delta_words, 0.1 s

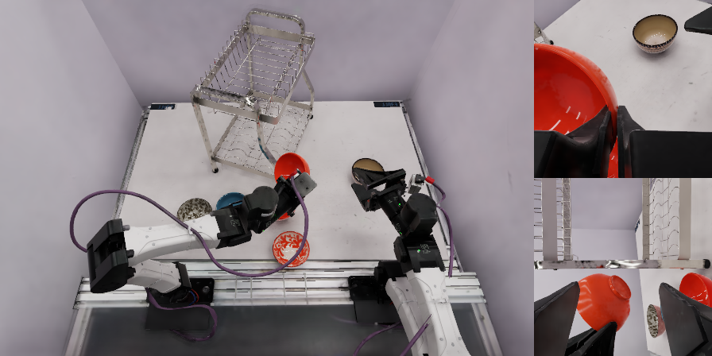R 231 697 416, -32 13 94, 18 98 -7, 70. L 76 697 392, 71 17 68, 65 22 -73, 6. Camera 949, -2 86 52, 100 3 0

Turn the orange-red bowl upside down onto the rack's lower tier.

R left 67 up 26 away 3 tipaway 4 ccw 10 tipleft 9 close 1 L left 48 up 59 near 21 tipaway 4 ccw 6 tipright 26 close 6
